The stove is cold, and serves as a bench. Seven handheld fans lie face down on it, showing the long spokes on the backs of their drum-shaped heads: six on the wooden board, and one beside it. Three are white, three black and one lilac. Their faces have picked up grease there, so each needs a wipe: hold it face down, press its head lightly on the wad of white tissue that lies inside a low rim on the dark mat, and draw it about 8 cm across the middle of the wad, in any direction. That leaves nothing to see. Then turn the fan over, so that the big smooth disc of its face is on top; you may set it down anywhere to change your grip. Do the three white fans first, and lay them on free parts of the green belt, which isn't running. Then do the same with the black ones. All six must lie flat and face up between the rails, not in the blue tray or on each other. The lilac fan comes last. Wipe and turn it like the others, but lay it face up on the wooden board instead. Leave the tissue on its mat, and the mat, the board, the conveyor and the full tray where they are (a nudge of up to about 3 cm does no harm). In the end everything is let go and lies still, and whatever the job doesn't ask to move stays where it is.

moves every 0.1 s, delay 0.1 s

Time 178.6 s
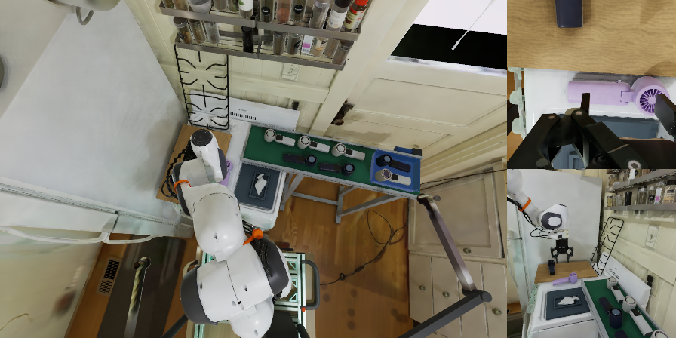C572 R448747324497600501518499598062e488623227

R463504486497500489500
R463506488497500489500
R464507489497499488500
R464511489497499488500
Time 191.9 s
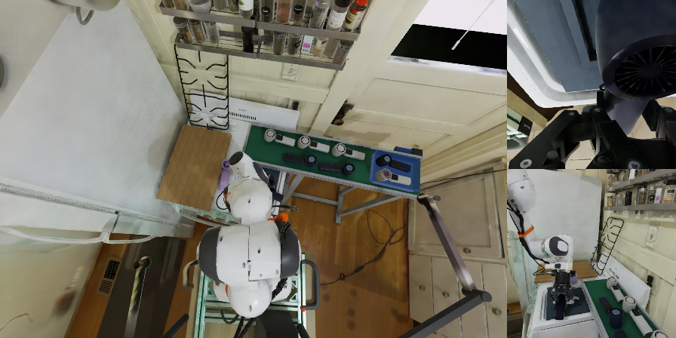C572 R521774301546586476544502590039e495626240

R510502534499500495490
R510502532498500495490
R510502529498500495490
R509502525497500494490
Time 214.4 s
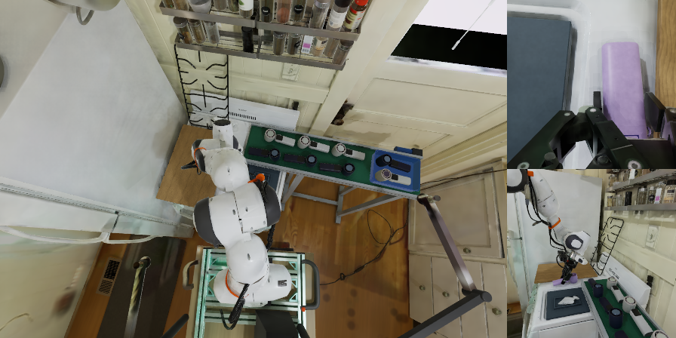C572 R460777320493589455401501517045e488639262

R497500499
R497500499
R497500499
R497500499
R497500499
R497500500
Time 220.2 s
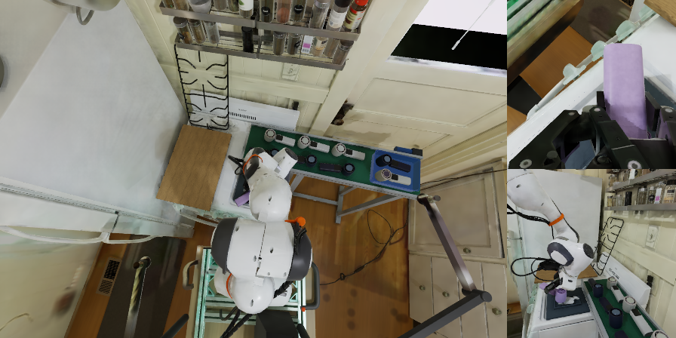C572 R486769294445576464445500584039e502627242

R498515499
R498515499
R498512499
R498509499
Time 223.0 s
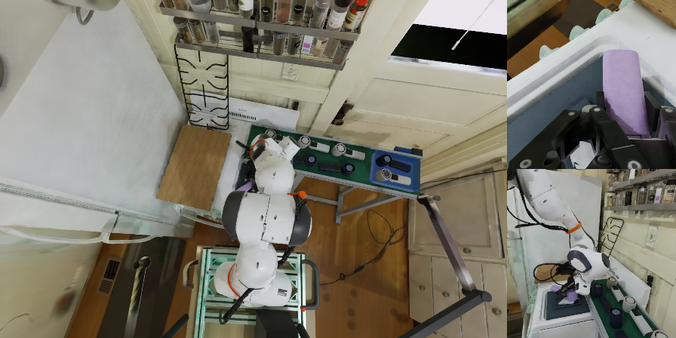C572 R487772310439568459444499583039e505637259

R511507518496502502490
R510508516497502501490
R508496507500502497490
R507484499503502493490
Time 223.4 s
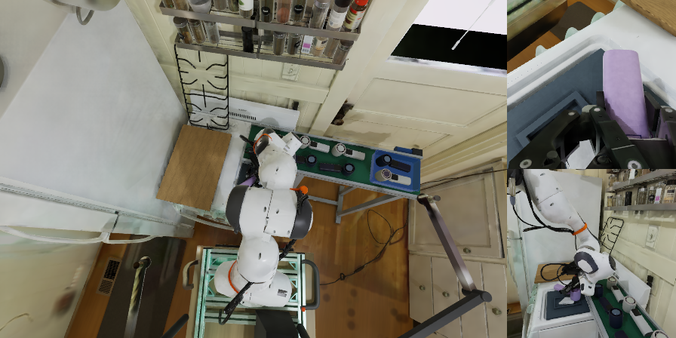C572 R488772313437565458444499583039e506639261

R505473497508501486490
R503461494511501480490
R496455491513499475490
R490452489515498473490
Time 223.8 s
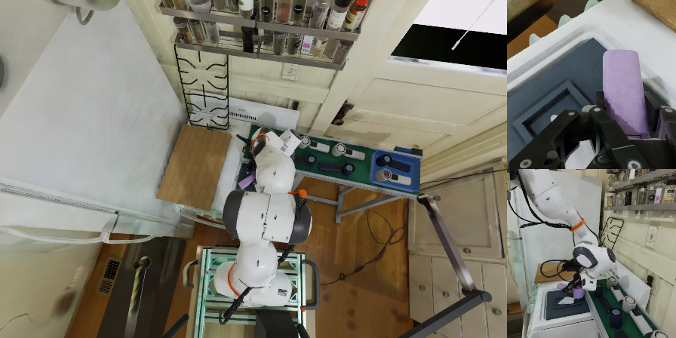C572 R489769317443574464444498583039e504636257

R482460489516496473490
R477468490516495474490
R472480493516494475490
R469488497516493476490
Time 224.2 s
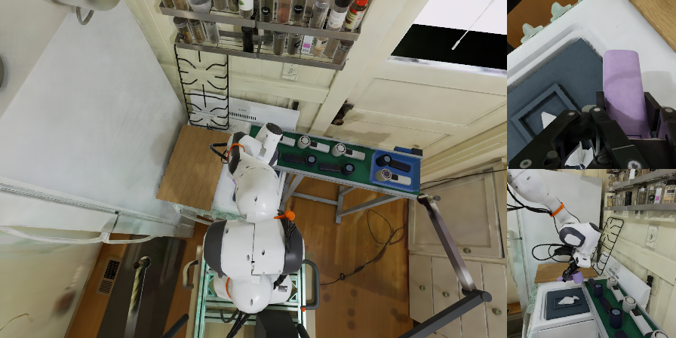C572 R482758320465590475439498580039e497627241

R468492501516492478490
R467494504517491479490
R468494507517491479490
R469493509518491480490
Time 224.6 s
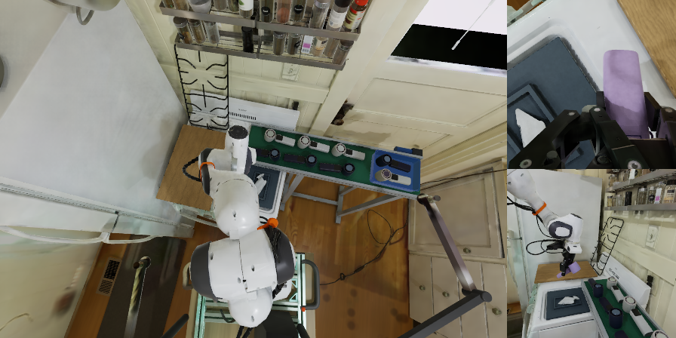C572 R467757324489599490430499572039e491624234

R468492510519491481490
R468491511520491482490
R468492512520492483490
R467493513520492484490
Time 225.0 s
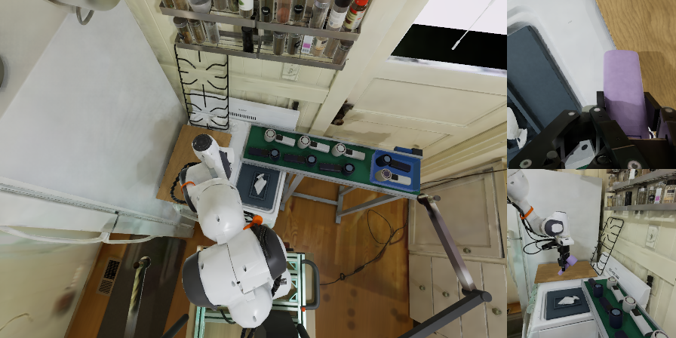C572 R456756328505600506423500564039e488624233

R465494515521491485490
R464495518521491485490
R462496521522491486490
R463497523521492487490
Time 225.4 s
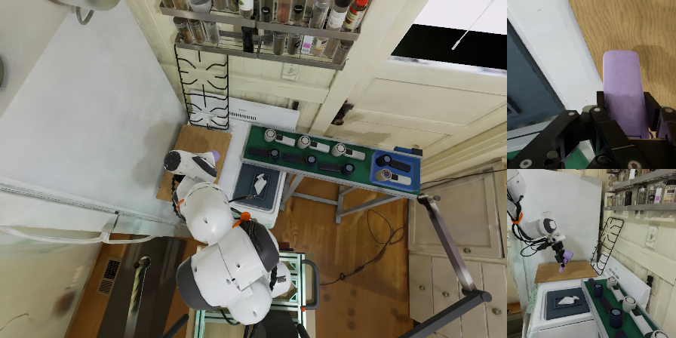C572 R444755331519594527417501556039e484625234

R474498519516494491490
R483505516515497491490
R491509515516498491490
R494511514516498491490
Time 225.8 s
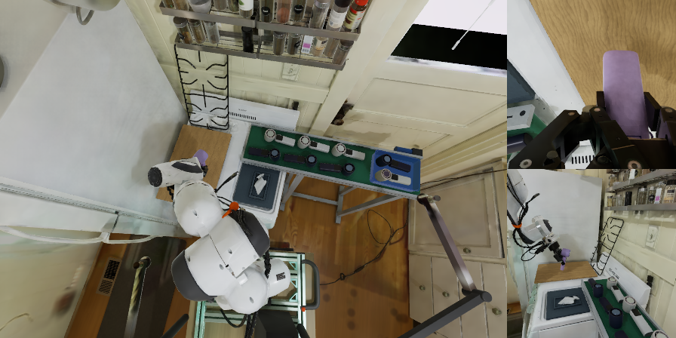C572 R434757335524587544413500549039e480627239

R496508511513499493490
R499502510509500495490
R502496510506500497490
R504492510505500498490
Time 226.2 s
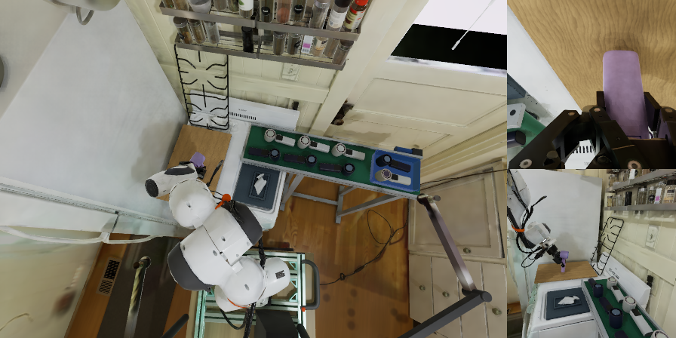C572 R431762336528581551412501548039e477630243

R506490509505500498490
R507491507504501498490
R507491506504501498490
R506497505503500498490
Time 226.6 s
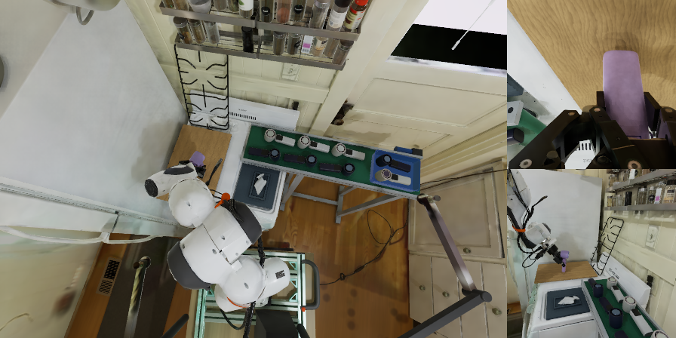C572 R431761337529580553412500548039e477630244

R504502503
R503506501
R502510499
R502512499
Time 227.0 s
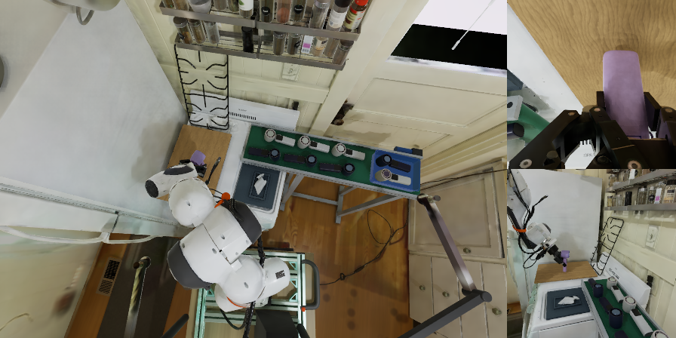C572 R432761338530578555412500548039e477630244

R501513499
R501511500
R500508500
R499505501
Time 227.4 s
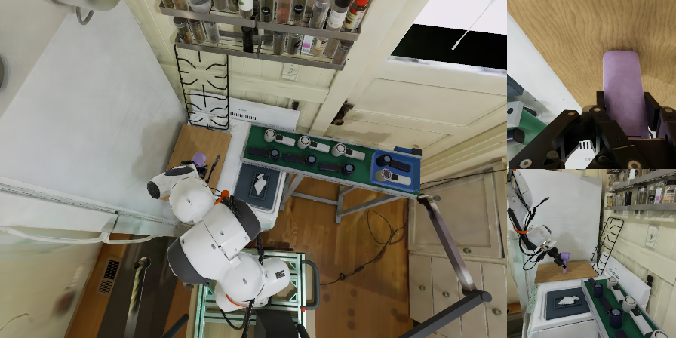C572 R433764338530578555412501548039e476631246

R498503501
R499502500
R499502500
R499502500
R499502500
R499502500
R499502500
R499502500
R499502500
R499502500
R499502500
R499502499
R499502499
R499502499
R499502499
R499502499
R499502499
R499501499500500501526
R499501499500500501526
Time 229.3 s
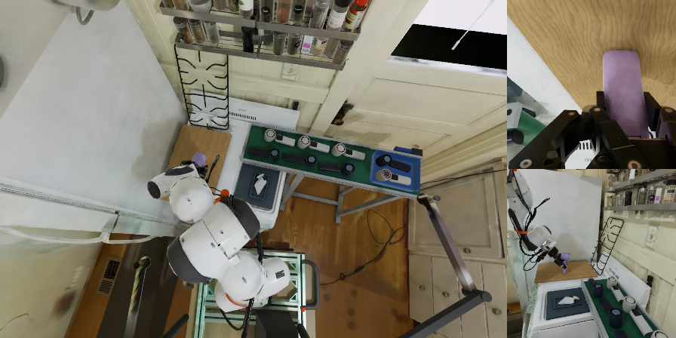C572 R433764338530578555412501548039e476632246

R499500499500500500536
R500498500500500500528
R498474495499500501530
R495451489497500502520
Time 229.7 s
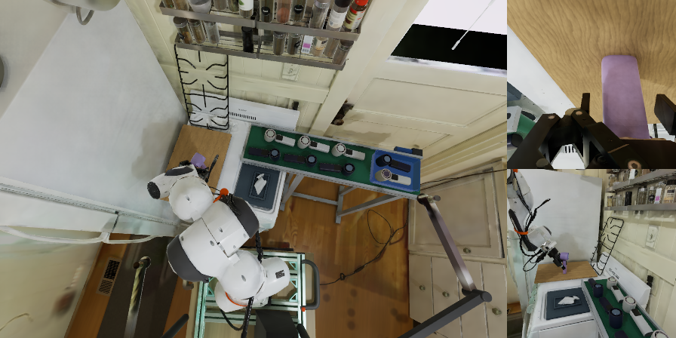C572 R432766338530578554412500548071e476632246

R496434488492500504511
R499422488487499507500
R505428491483498509500
R510440494480498511500
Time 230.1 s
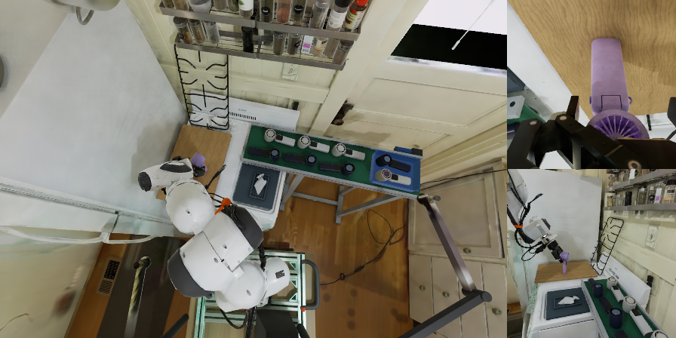C572 R428752337527585546413500550086e478628239

R512459495479497512500
R510475495477497512500
R509486495476497511500
R507491494476498511500
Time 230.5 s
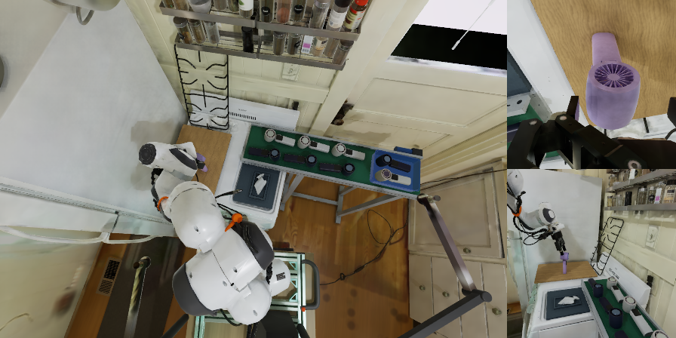C572 R429740337514595528413499550086e483625232

R504493495475498512500
R501495496475498513500
R499496497474497514500
R498497498474497514500
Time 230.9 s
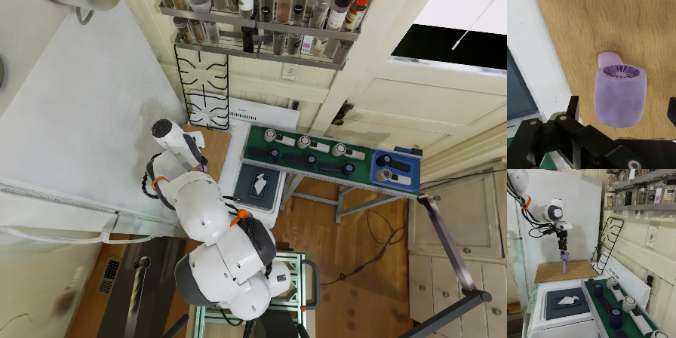C572 R431739336503600505413501550086e484626236

R497497498474497515500
R496496498474498516500
R495495498474498516500
R494494499475498517500
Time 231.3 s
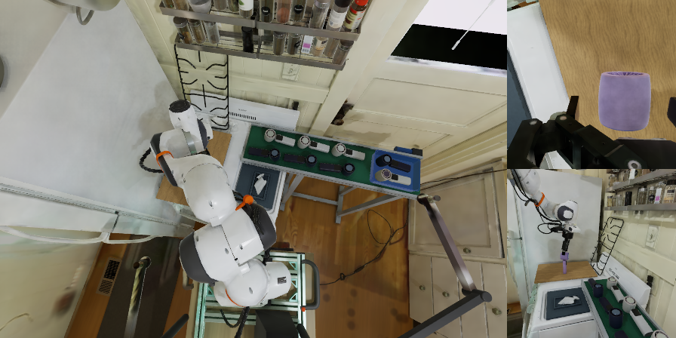C572 R432740335490597477413503550086e484631247

R493497499476498516500
R492501500477498516500
R492503500483498513500
R492503500488498511500
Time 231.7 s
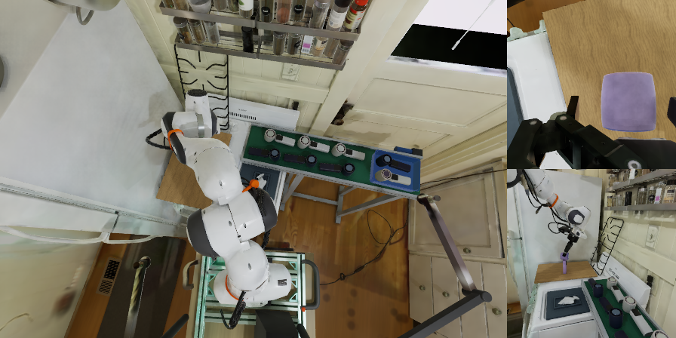C572 R433743335480588458413504549086e485637258

R492500498493498509500
R492496496495498507500
R493494495496498507500
R493493495496499506500
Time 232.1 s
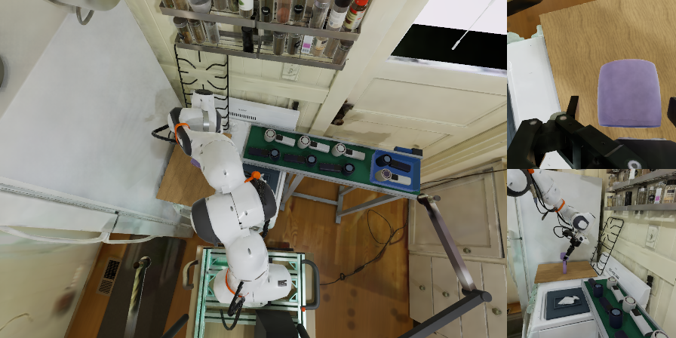C572 R432748336478586454413504549086e485641264

R494493495496499506500
R494491495497499506500
R494489495497499506500
R495487495498499506500
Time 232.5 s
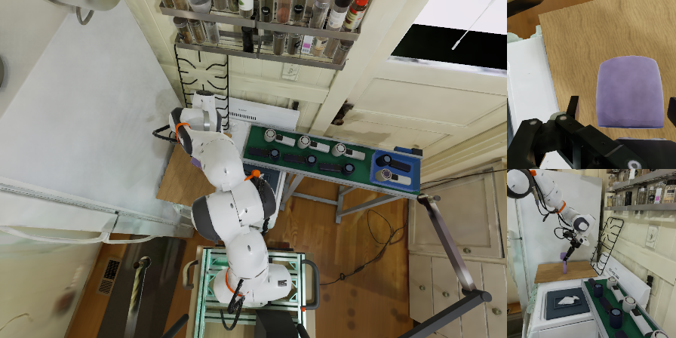C572 R432750336477585452413504549086e485642265

R495486495498499506500
R495485495498499506500
R495485495498499506500
R497487496498499505500
